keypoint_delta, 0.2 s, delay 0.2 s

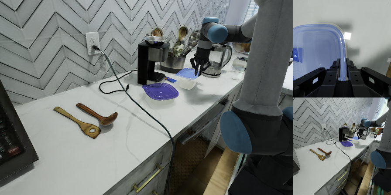R 332 370 883, 0 100 0, 83 0 -56, 11. Camera 477, 3 54 84, 100 -5 0

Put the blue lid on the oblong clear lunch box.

R507507502509499494491499506
